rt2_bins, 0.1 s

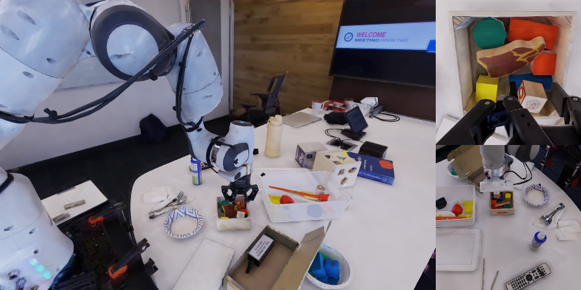R 586 -101 82, 0 0 -100, 78 -63 0, 42. Camera 122 -526 670, 58 68 -46, 76 -65 -1

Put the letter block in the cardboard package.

0 129 128 127 128 128 128 132
